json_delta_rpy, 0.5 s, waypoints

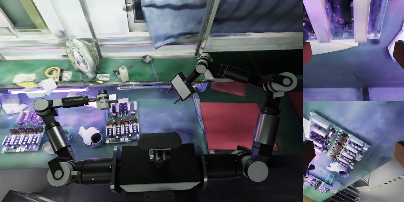R 430 -113 362, 4 42 -91, -84 -49 -26, 74. L 559 337 123, 34 5 -94, -7 100 3, 74. Camera -179 34 1245, 55 -1 -83, -4 -100 -1

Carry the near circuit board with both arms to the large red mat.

{"right": {"position": {"x": 12.4, "y": 164.9, "z": -177.8}, "rotation": {"roll": 0.0, "pitch": 14.7, "yaw": -18.2}}, "left": {"position": {"x": 0.0, "y": -1.0, "z": 0.3}}}
